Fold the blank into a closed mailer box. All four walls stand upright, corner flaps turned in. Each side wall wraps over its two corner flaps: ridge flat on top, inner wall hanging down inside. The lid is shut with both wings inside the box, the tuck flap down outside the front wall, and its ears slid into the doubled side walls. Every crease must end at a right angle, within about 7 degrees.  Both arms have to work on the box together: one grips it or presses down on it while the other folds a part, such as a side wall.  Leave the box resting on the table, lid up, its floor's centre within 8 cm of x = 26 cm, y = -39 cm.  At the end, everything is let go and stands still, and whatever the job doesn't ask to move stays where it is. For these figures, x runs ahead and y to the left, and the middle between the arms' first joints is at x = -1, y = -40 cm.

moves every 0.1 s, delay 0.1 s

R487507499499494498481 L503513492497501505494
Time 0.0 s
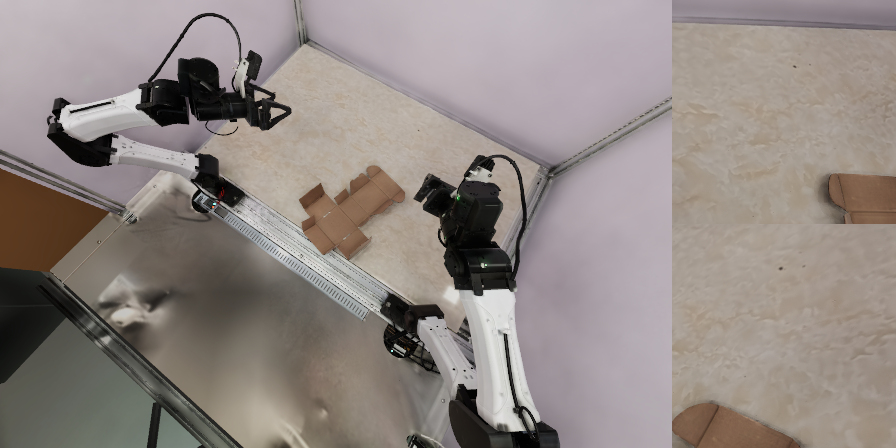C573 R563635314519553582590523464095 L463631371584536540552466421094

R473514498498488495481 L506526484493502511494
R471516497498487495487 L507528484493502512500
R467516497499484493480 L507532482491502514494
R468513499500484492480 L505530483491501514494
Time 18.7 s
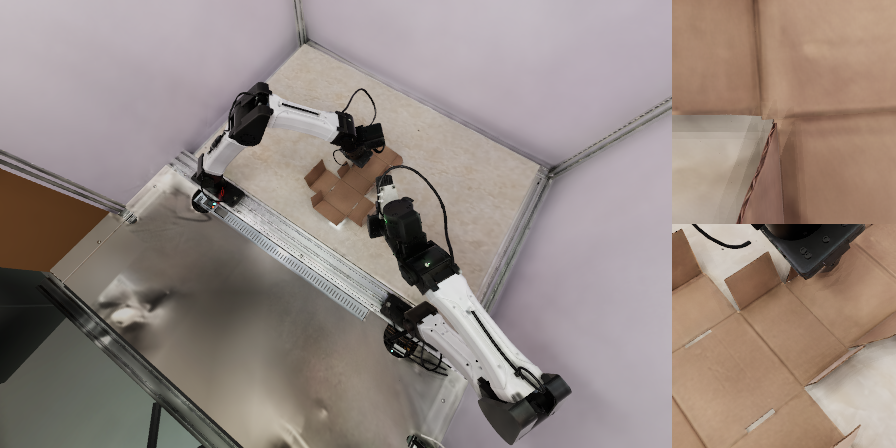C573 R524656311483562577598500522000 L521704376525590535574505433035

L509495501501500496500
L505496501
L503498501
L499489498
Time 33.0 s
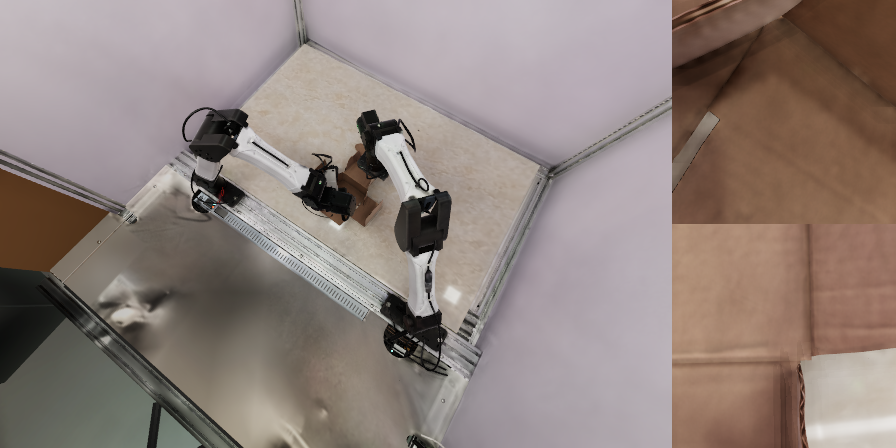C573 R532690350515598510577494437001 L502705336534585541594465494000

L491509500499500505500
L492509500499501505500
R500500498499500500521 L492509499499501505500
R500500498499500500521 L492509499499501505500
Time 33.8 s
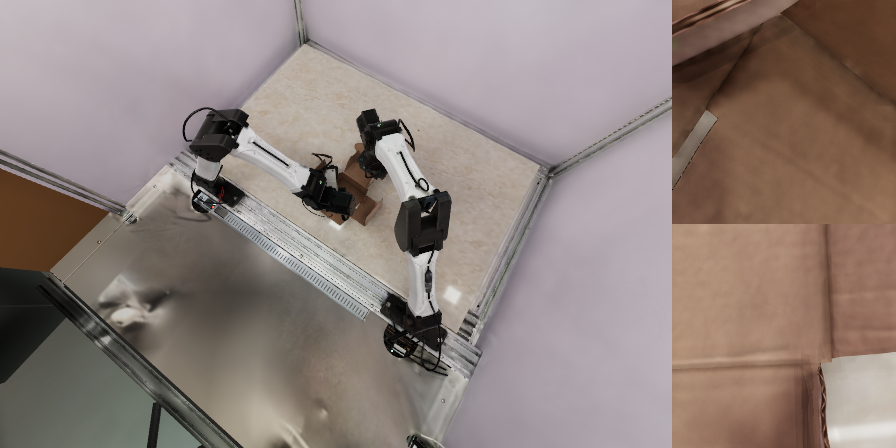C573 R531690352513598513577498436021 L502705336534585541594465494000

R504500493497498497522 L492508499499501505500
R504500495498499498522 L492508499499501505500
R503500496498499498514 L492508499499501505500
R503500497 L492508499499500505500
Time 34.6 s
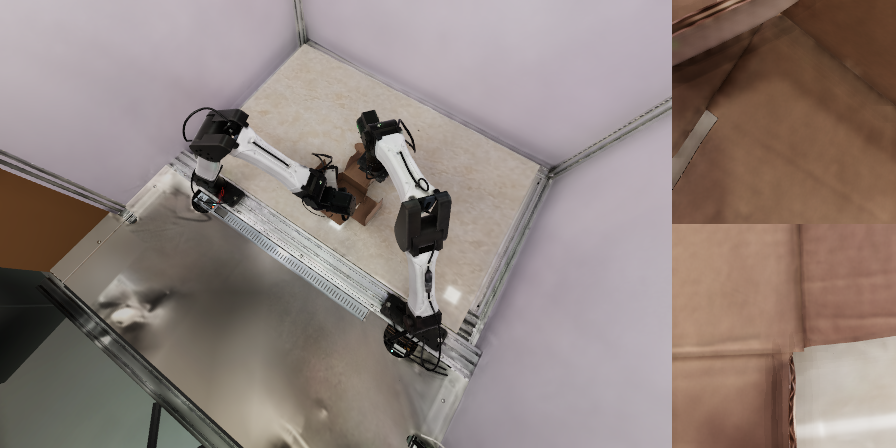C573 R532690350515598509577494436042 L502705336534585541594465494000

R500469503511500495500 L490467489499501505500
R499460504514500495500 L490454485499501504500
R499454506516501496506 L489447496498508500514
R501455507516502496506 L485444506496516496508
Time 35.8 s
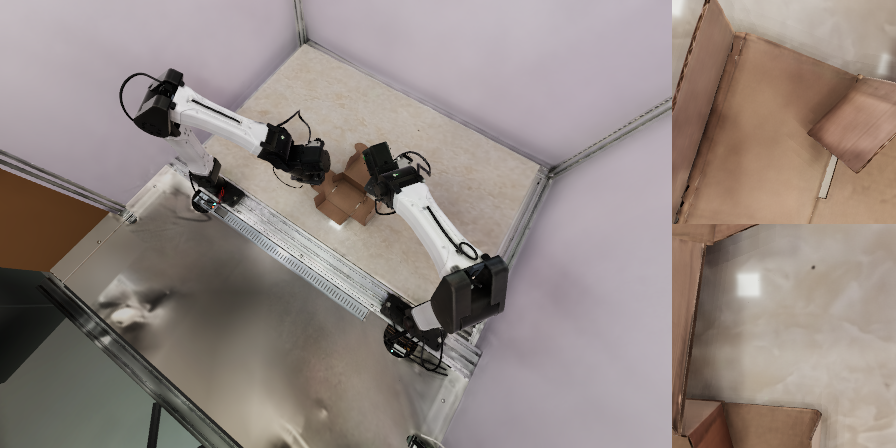C573 R535674328516590540582510444012 L484688347536591523591472468021

R487486483522492511493 L501483510499519499506
R475490488521490506500 L499487513499520502510
R463495494519489499500 L495488515499521503510
R464501500515491497500 L496487512500519502506
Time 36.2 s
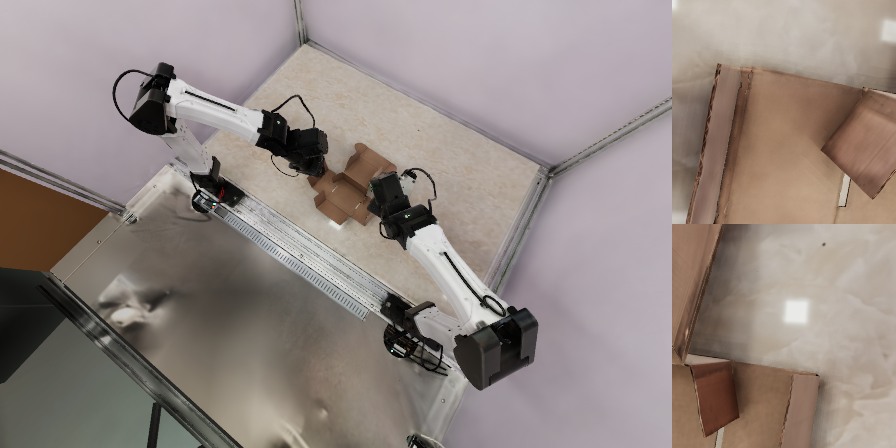C573 R533672317508583556586523454000 L483687353535592516586475456035

R466505498515493493500 L496487513500519503510
R471503496517495492500 L496487513500521503510
R477501498516497493500 L499485511500518502506
R473499496516496493500 L504483506500514499500
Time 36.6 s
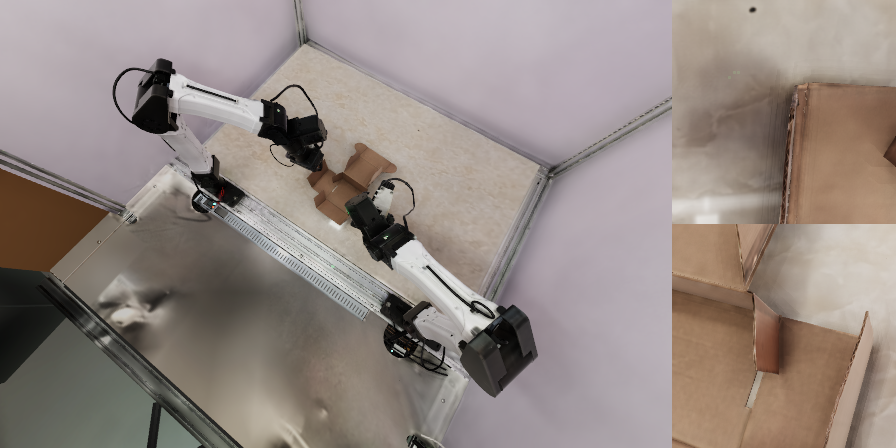C573 R521676312508577564593517468000 L479689359529595510582481446047

R476496499516498495500 L509482498500510497500
R477499497516498494500 L511482495500508495500
R482501499512499497500 L511482496500505495500
R486502501510501498500 L512481497500504494500
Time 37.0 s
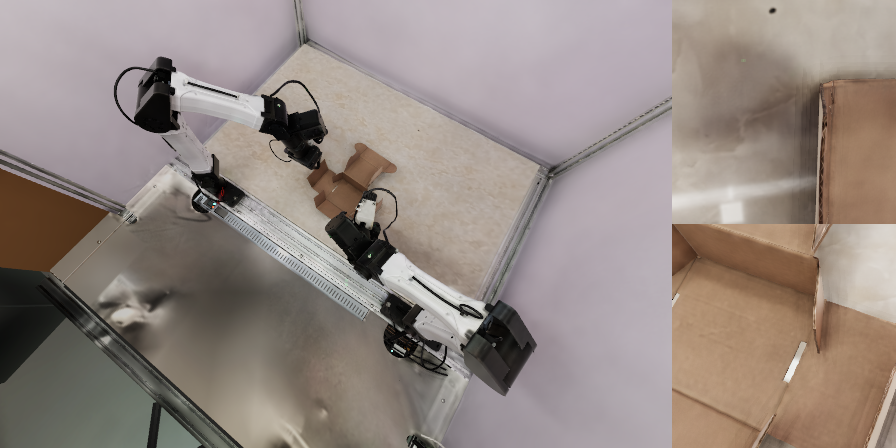C573 R513677308508569572597511478000 L478689360527596508578483440047

R488501503509502499500 L511483497500503495500
R487502501509501499500 L507488498500502496500
R486504499508501499500 L502493498
R489503500507501500500 L500495499
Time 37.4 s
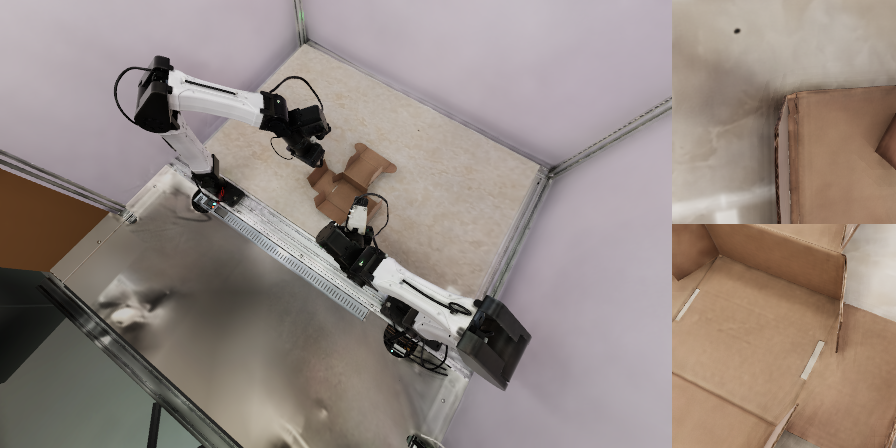C573 R510678306510564576598507482000 L480686360530595507576481438047

R490502501507502500500 L500496499
R491502501506502501500 L500496500
R491503501506502501500 L500497500
R492503501505502501500
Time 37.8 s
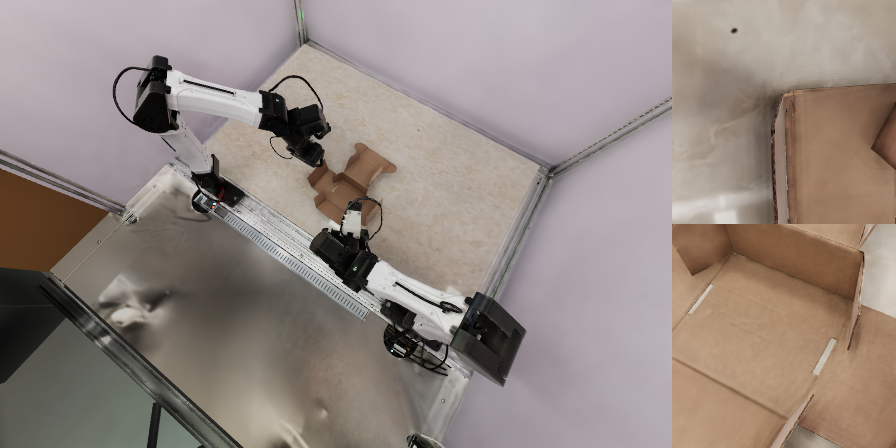C573 R507678305510561579599504484000 L480685360531595507576480438047

R494503502505502502500
R496502503504503503500
R497501504504503504500
R497501504503503504500
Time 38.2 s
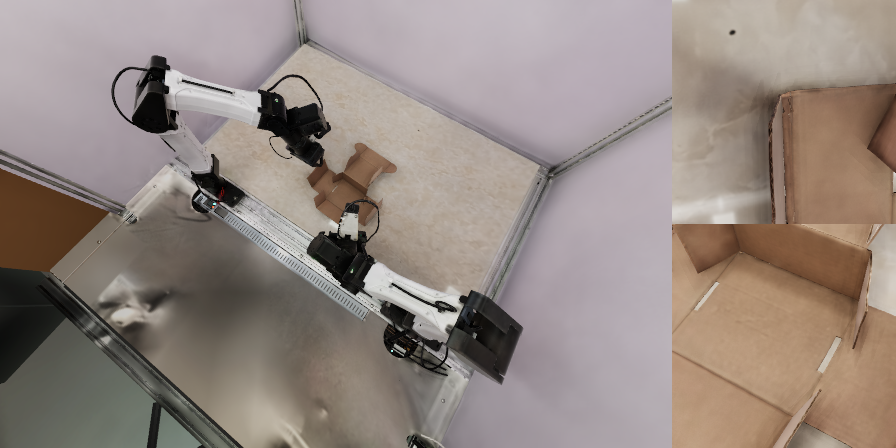C573 R506679304511559580599502485000 L480684360531595507576480438047

R497502504503503504500
R497502504503503503500
R497502503502502503500
R498501502
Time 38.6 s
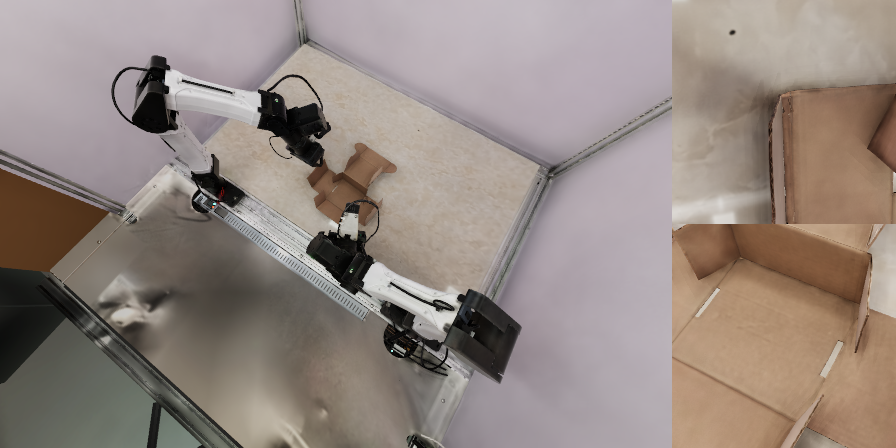C573 R506679305511558581599504484000 L480684360531595507576480438047

hold
hold
hold
hold
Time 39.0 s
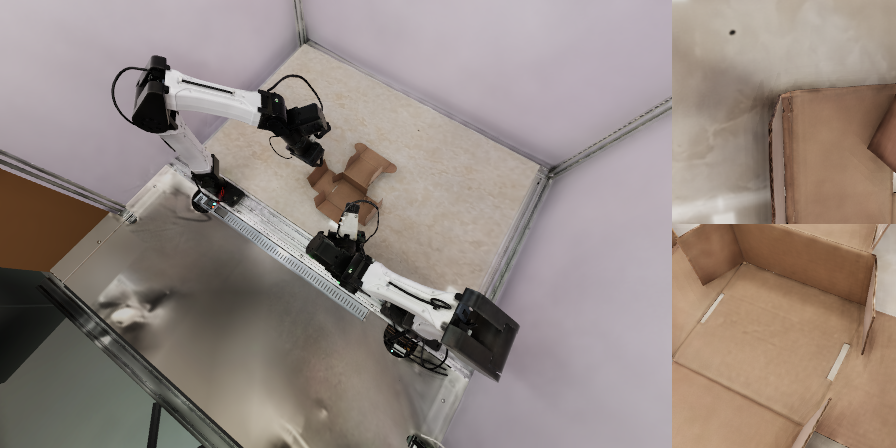C573 R506679305511557581598506483000 L480684360531595507576480438047

hold
R490510500502497497500 L501509499
R479521501505495495500 L502517498
R478522501505494495500 L502518498
R474524503506493494500 L502524496500499501494
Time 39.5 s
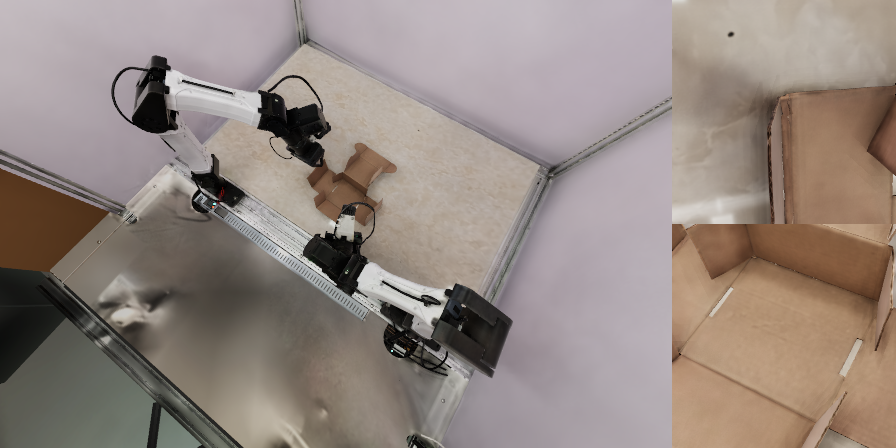C573 R503683305510556582599504485000 L480685360532595507576479438047

R471518506509493496500 L504527495500499501494
R473512507509494497500 L504527495
R477516507506495498500 L504530495
R483514509505497499500 L505529496
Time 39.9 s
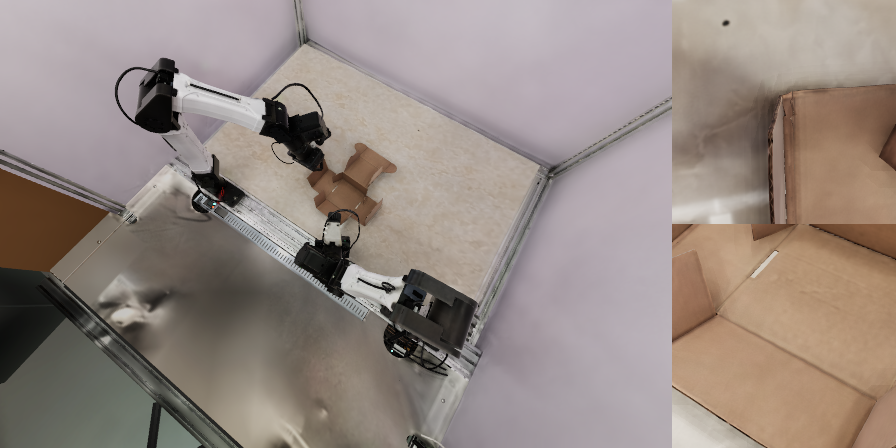C573 R495692305508552585600499491000 L481690359531595507576479438042

R488510510504499500500 L505525497
R489511509 L503519498
R489507509 L502512499
R488506509 L502509500
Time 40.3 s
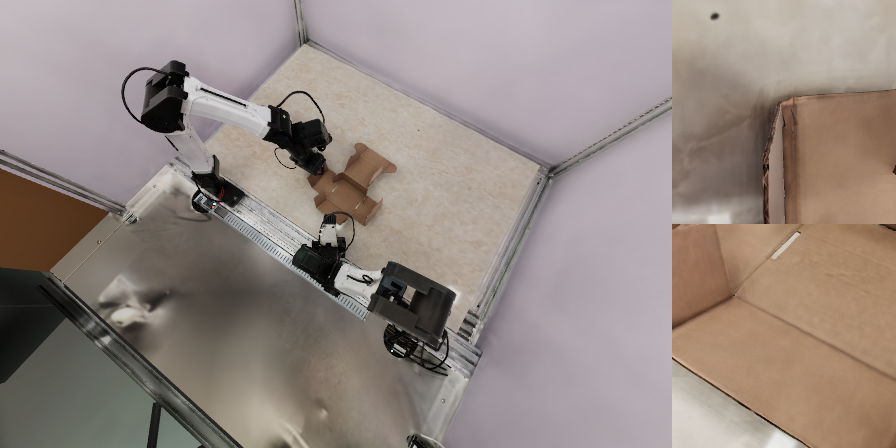C573 R493698307508550586600498492000 L482695358532595506576479439042

R488505509 L500509500
R489501509 L499510500
R491499510 L498509499501499502477
R493498511 L498507500501499501477
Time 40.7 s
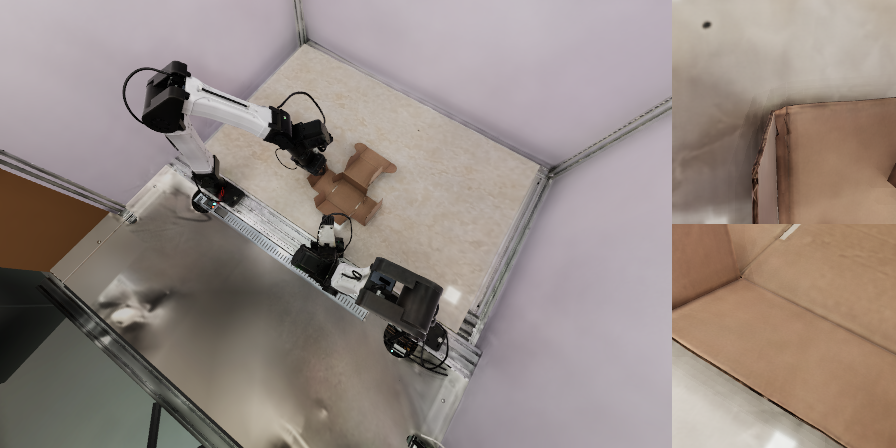C573 R492701307508550586600498492000 L482696358532594507576479439037

R495499512 L499503500501499501467
R496500513 L500500501500500500481
R497499511 L501499501500500500492
R496499509
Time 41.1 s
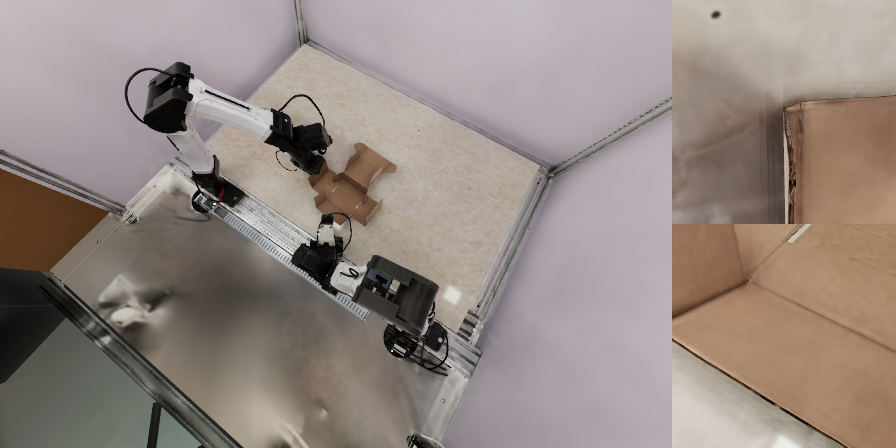C573 R491702309507548587600499492000 L482698358531595508577480439001

R495498507
R496498506
R496498506
R496498506
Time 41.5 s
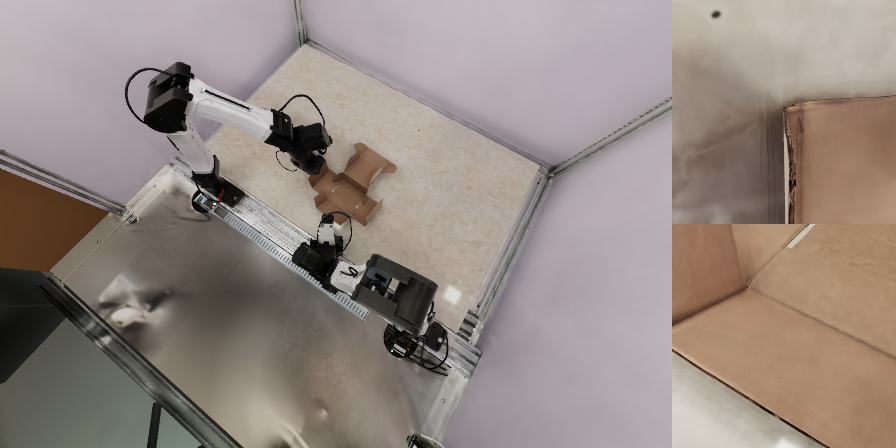C573 R491702309507548587600499492000 L482698358531595508577480439001

R496499505
R496499504
R496500501
R497501500
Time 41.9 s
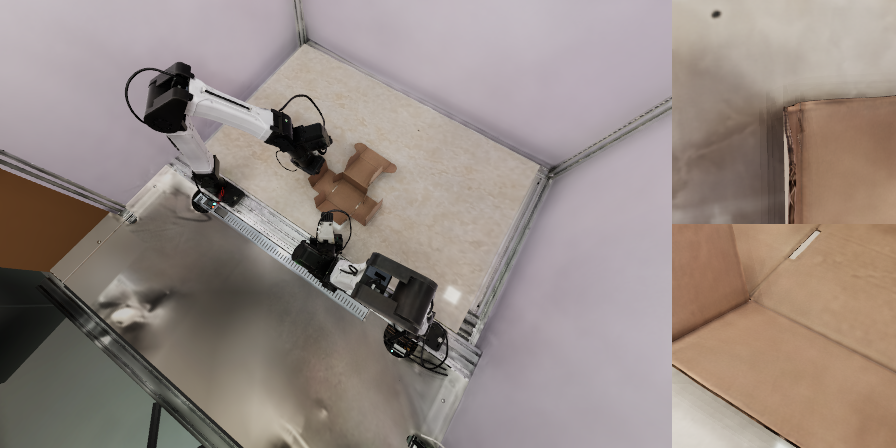C573 R491702311508548588600498492000 L482698358531595508577480439001

hold
L501498499
hold
hold
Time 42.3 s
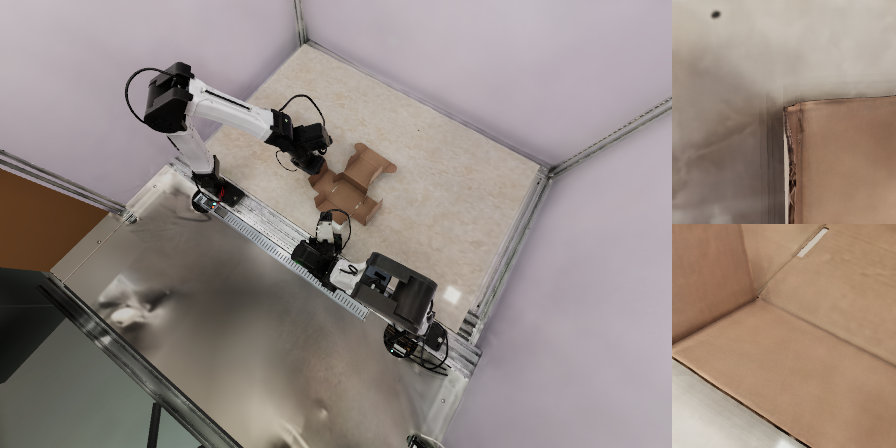C573 R490702311507548587600498493000 L482698358531595508577480439001

hold
hold
R504501506
R508501511
R513494518
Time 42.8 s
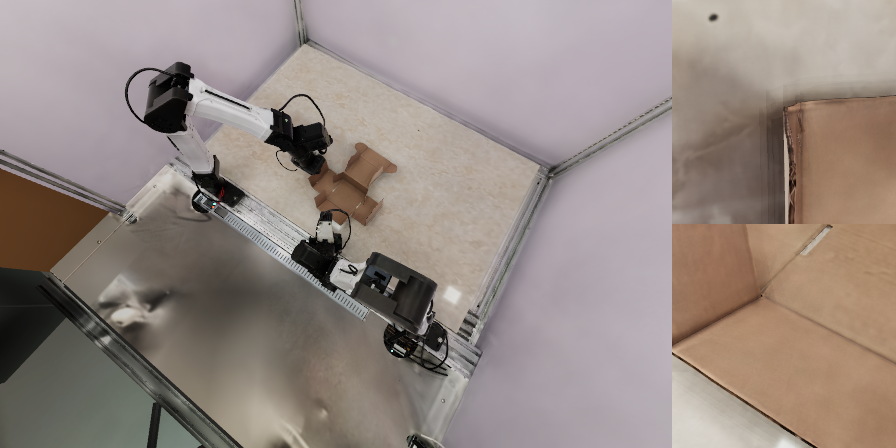C573 R490702311506548587600499493000 L482697358531595508577480439001

R516486522
R517482521
R517477521
R514478517
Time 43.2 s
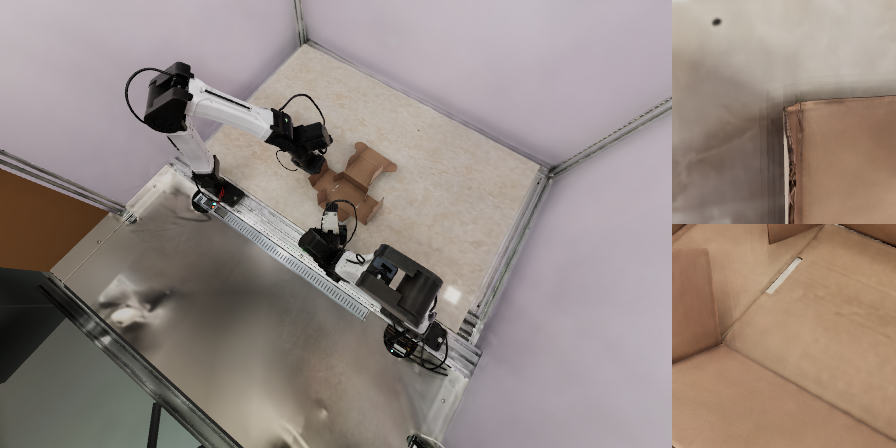C573 R495700318509549587600498491000 L482697358531595508577480439001

R510484511
R506491506
R505494504
R507493504
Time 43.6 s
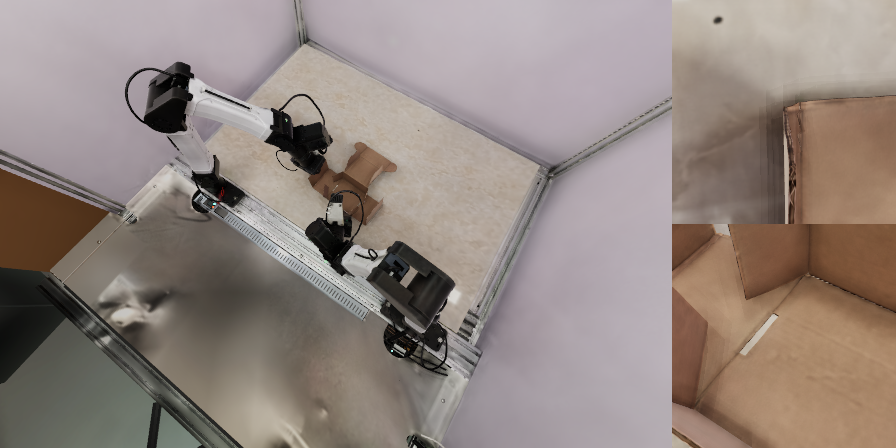C573 R498697323508549587600498492000 L482697358531595508577480439001

R508493505
R507492504
R505492501
R503493499
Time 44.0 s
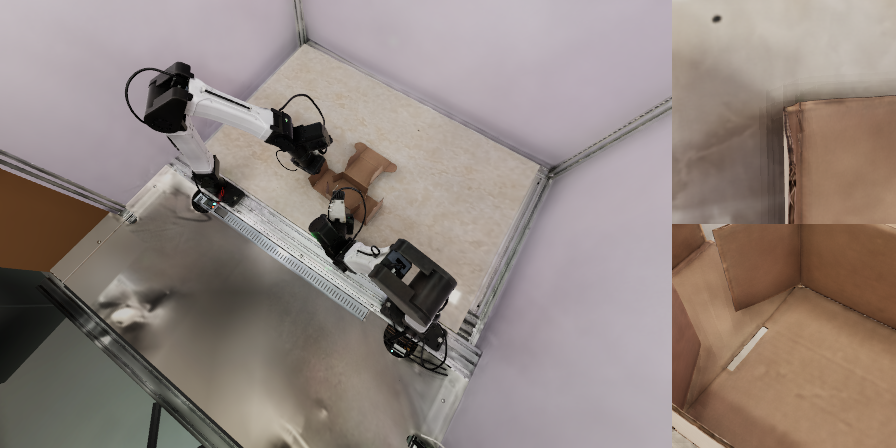C573 R500697325508549587600497492000 L482697358531595508577480439001

R502492498
R502492498
R503493498
R502493498
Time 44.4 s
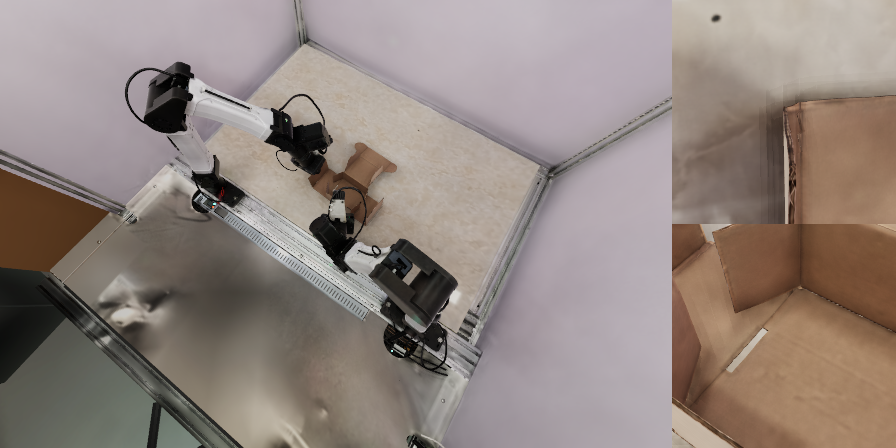C573 R500696325507549587600497493000 L482697358531595508577480439001

R501496499
hold
hold
hold
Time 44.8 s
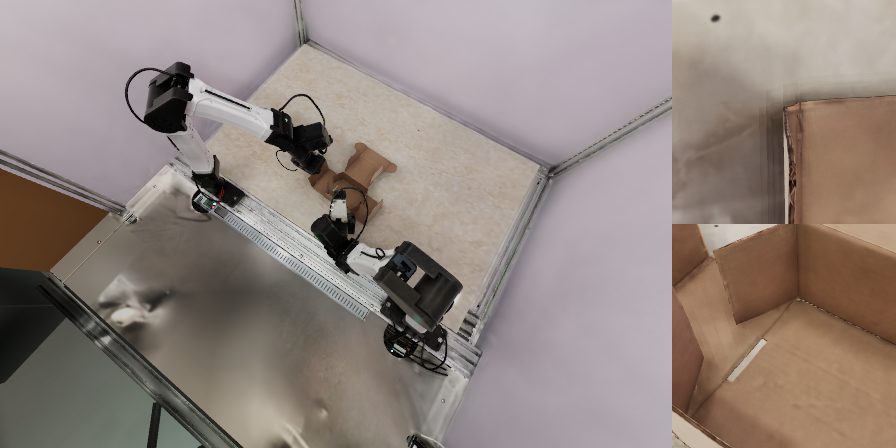C573 R501695325506548587600499493000 L482697358531595508577480439001

hold
R501501501
R502501502
R502501502
R501501501
R497495493
R493489485499499500500
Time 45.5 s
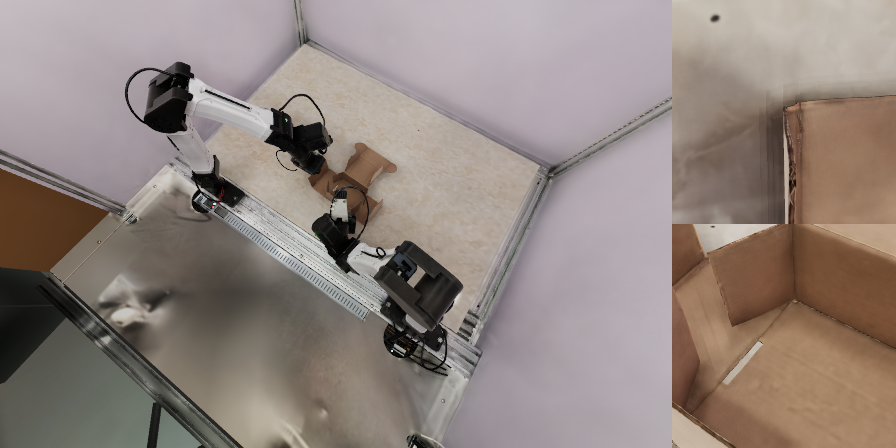C573 R501695325506548587600499493000 L482697358531595508577480439001

R494480487495501501500
R498475491491504502500
R502474497488508503500
R502476500486509504500
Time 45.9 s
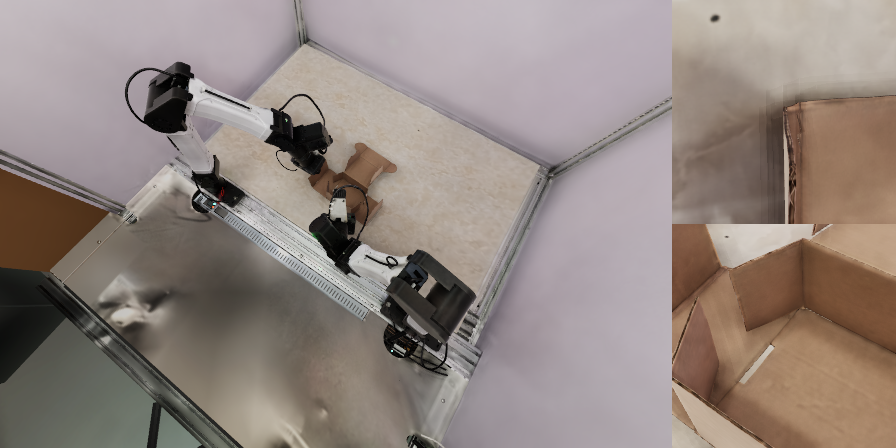C573 R499688323505550586600501493000 L482697358531595508577480439001

R513490508482511505500
R523503515478512506500
R530510522476513507500
R528513524475513508500
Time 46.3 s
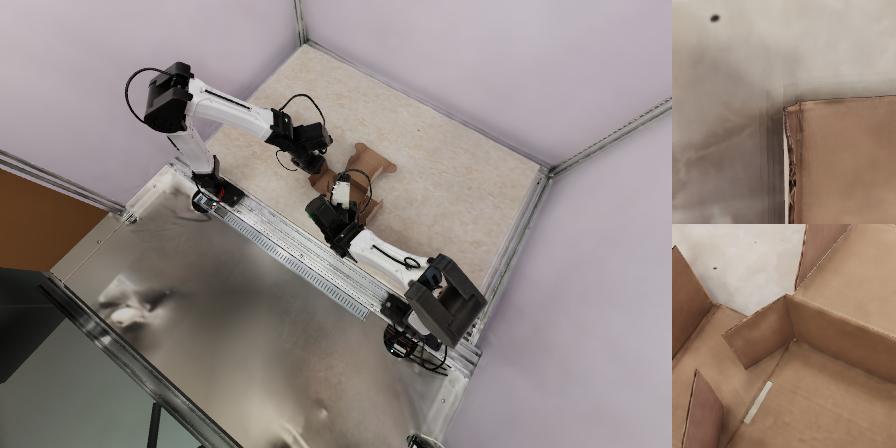C573 R502680329509560579598508483000 L482697358531595508577480439001

R521526519480508505500
R516537513484504503500
R509535502489501500500
R506532504492499500500
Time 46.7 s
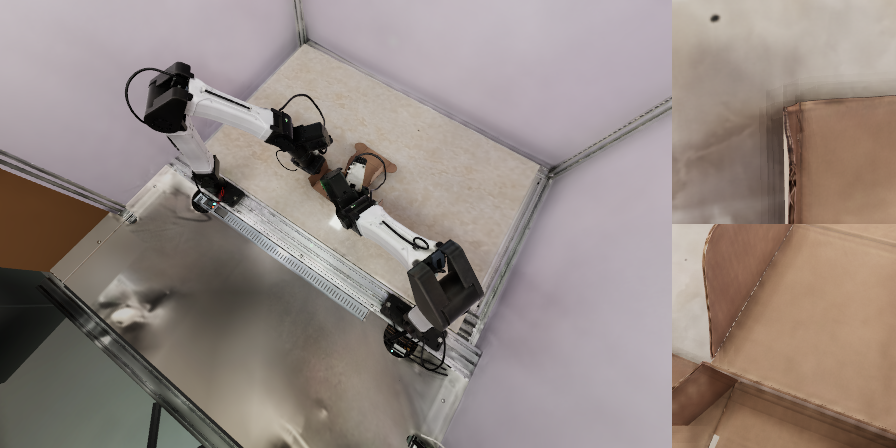C573 R510683338512572569595511472000 L482697358531595508577480439001

R505527507495499500500
R507526510496499499500
R507524509497499499500
R505519507497499499500
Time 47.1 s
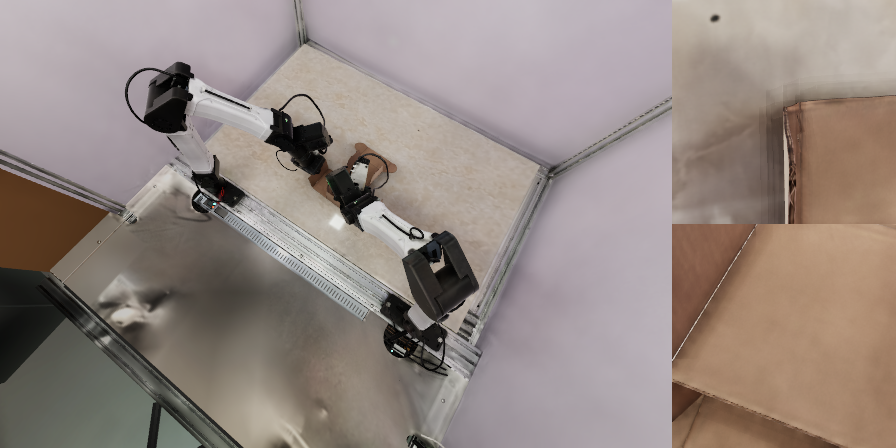C573 R513689340511574566595511471000 L482697358531595508577480439001

R504514507
R504512508
R503511506
R502510506
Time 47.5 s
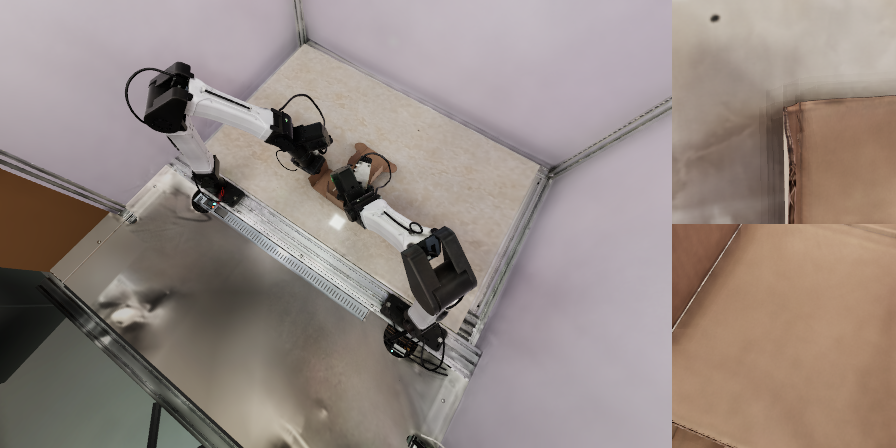C573 R515691342511575566595511471000 L482697358531595508577480439001

R501509507
R502509509
R503509509
R501507508
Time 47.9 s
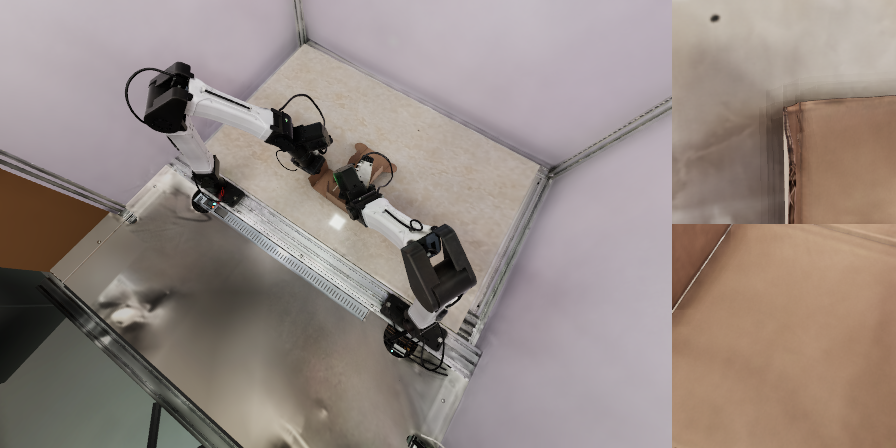C573 R516692343511575565595510472000 L482697358531595508577480439001

R499505507
R497504506
R497503506
R497503506
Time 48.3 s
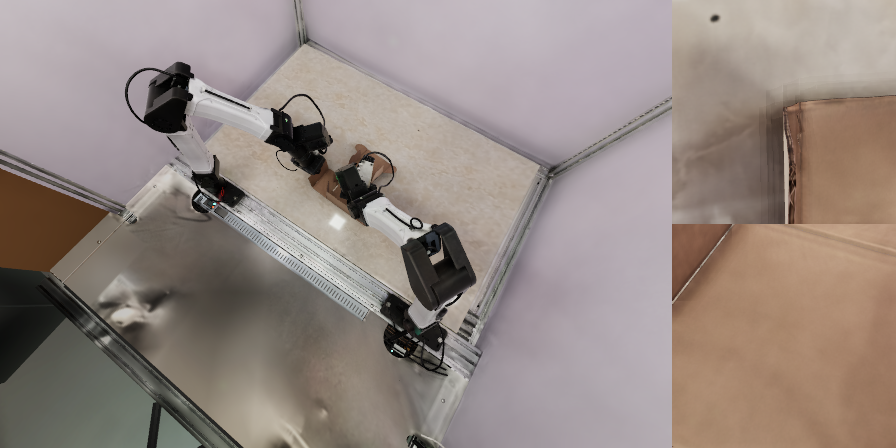C573 R517693343511575565595510472000 L482697358531595508577480439001

R497503506
R497503504
R499502502
hold
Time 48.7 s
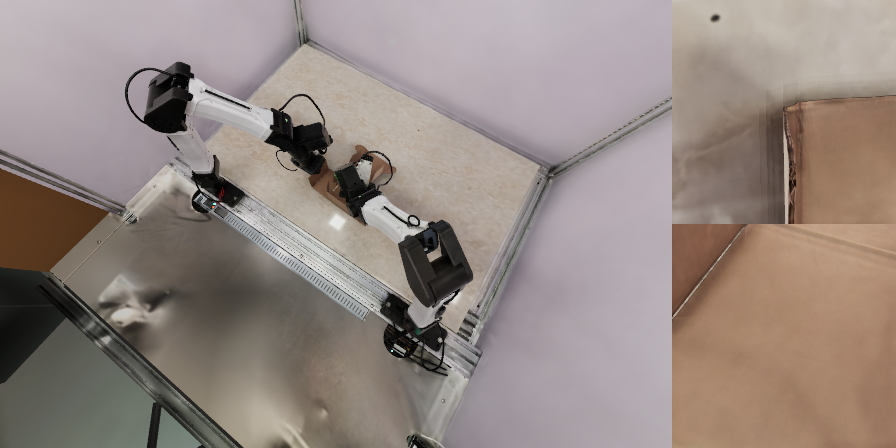C573 R516694344511576564596510472000 L482697358531595508577480439001

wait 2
R497492492
R493486484
R497476476495503500514
R502466470490507501510
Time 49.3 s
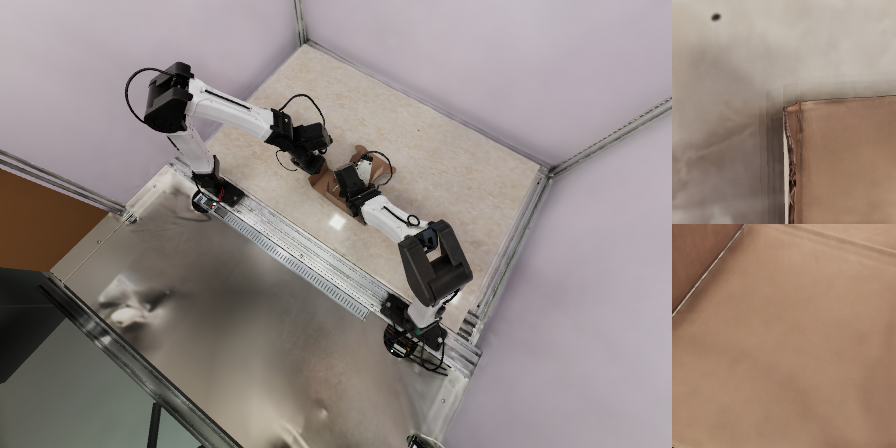C573 R516694344511576564596509472001 L482697358531595508577480439001

R507458468487511502517
R511457466485514502508
R517476461481514500513
R521494457477514499508
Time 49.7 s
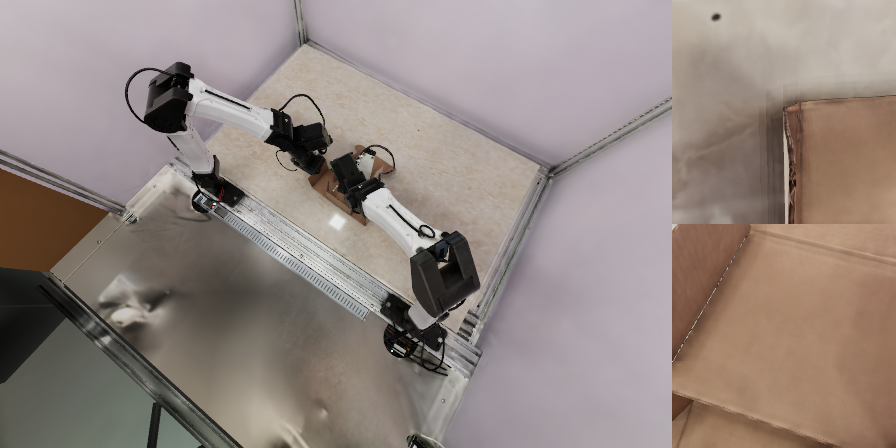C573 R516681340513581557593510464019 L482697358531595508577480439001

R525507456475515498512
R525510458475515498508
R521511467481512497506
R521513469481511497509
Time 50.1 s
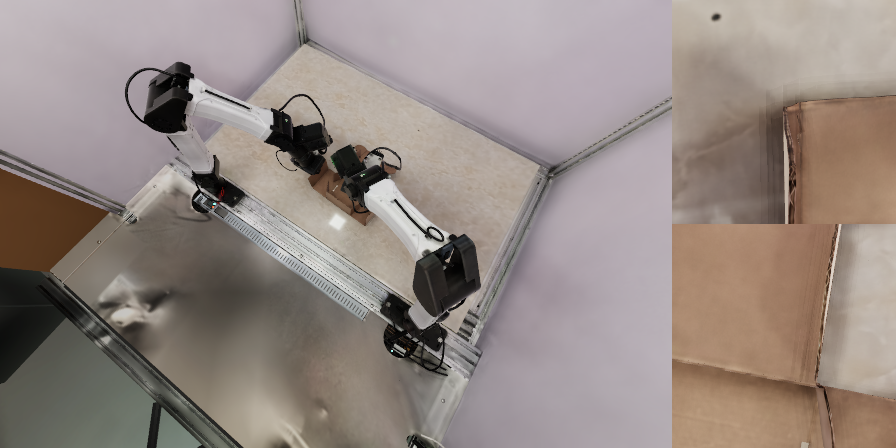C573 R520679333519589541588503453032 L482697358531595508577480439001

R518512469482510497508
R517508472483510498505
R514506477487508498500
R513506477488508498508
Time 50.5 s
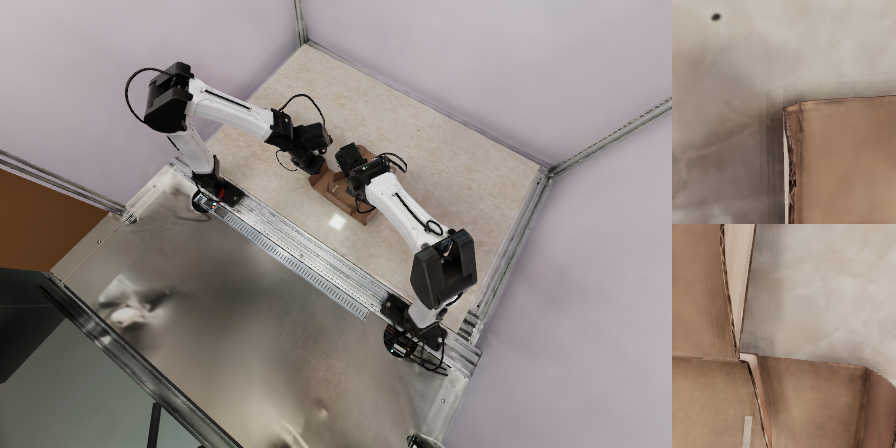C573 R524681329522593528585496447039 L482697358531595508577480439001

R512506478489507498508
R511505479488507498505
R512505479488507498500
R512505479488508498500
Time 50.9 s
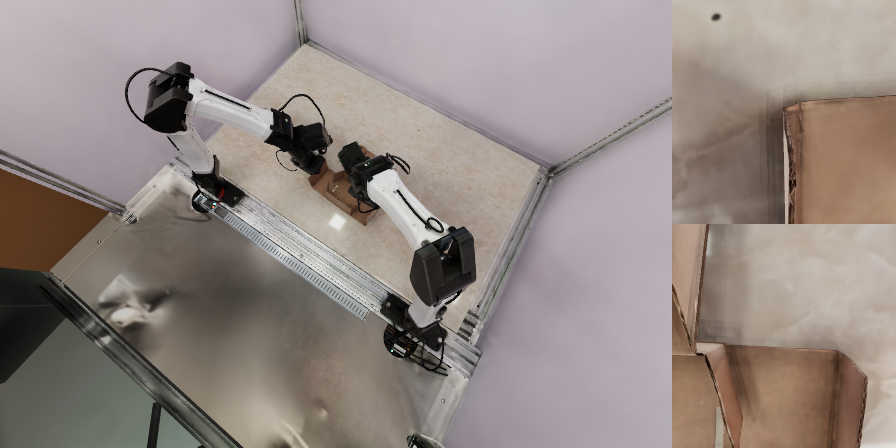C573 R526681327523595522582493443046 L482697358531595508577480439001

R511505479489507498500
R509504481491505497500
R507503483493504498500
R505502485494503498500
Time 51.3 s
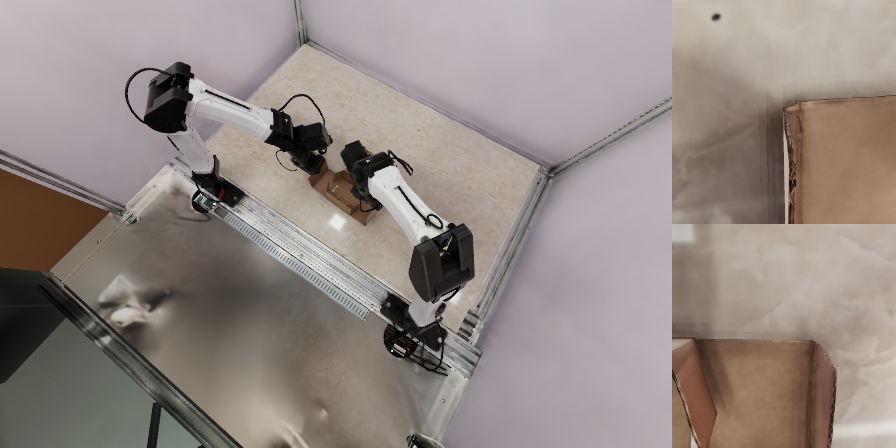C573 R528682325524596516580490441046 L482697358531595508577480439001

R505502486494503498500
R505502486494503498500
R505501488495503498500
R503501491497502498500
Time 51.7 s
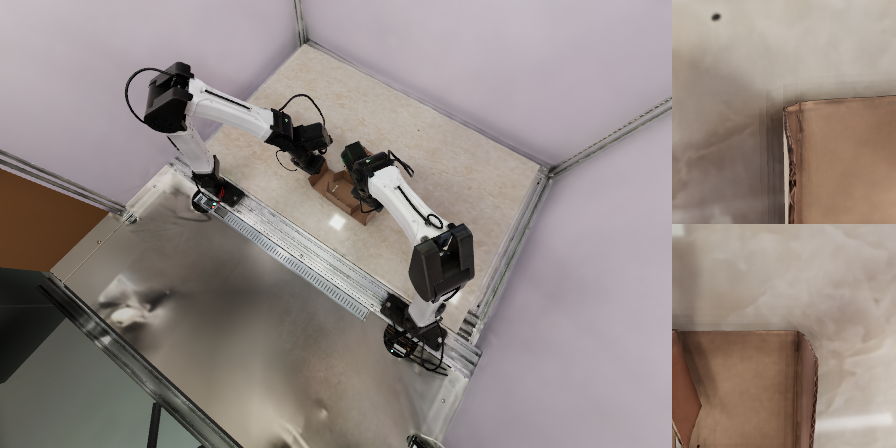C573 R528682323525596513579488440046 L482697358531595508577480439001

R502501495
R500501498
hold
hold
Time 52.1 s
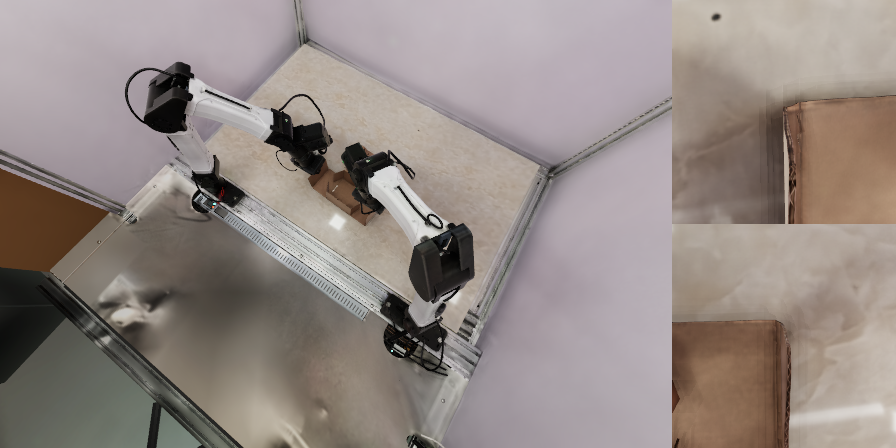C573 R529682321526596510578486439046 L482697358531595508577480439001

hold
R502510499500499500500
R503519498501499501500
R503519498
R501519500502499502495
R499514505504499503495
